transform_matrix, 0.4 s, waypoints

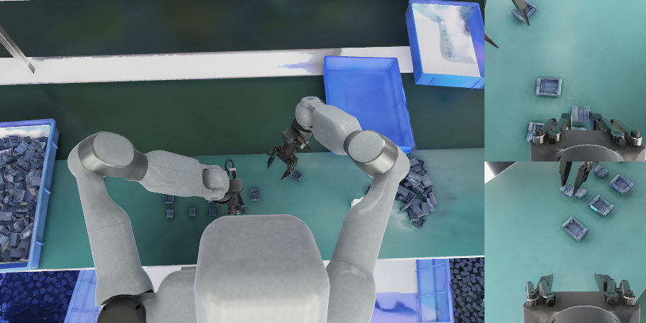R 501 -159 59, -30 30 -91, 70 71 0, 67. L 370 -31 47, 3 -34 -94, -100 -9 0, 28. Camera -16 -14 1302, 41 -2 -91, -3 -100 0
right matrix: -0.645 0.704 -0.298 0.501 0.638 0.710 0.297 -0.159 0.421 0.002 -0.907 0.059; gripper: 0.067
left matrix: 0.084 -0.996 0.032 0.370 -0.935 -0.090 -0.343 -0.031 0.345 -0.001 -0.939 0.047; gripper: 0.028

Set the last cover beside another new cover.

right matrix: -0.758 0.591 -0.276 0.521 0.555 0.807 0.202 -0.251 0.342 0.000 -0.940 0.059; gripper: 0.068
left matrix: -0.005 -1.000 0.009 0.370 -0.941 0.002 -0.338 -0.077 0.338 -0.010 -0.941 0.025; gripper: 0.000
